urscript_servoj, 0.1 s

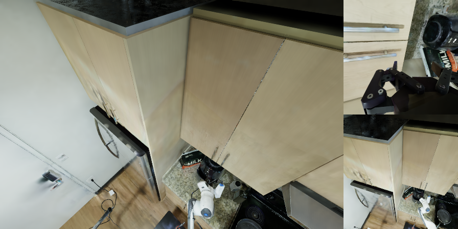R joints 46 -39 -25 -131 -21 165 -85, 535 170 618, 85 40 -34, -31 -14 -94, 88. Camera -8 93 1827, 49 46 -74, 69 -73 0
servoj([0.8115, -0.6751, -0.4353, -2.2835, -0.3672, 2.8784, -1.4794])
rq_move(1)

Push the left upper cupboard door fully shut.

halt
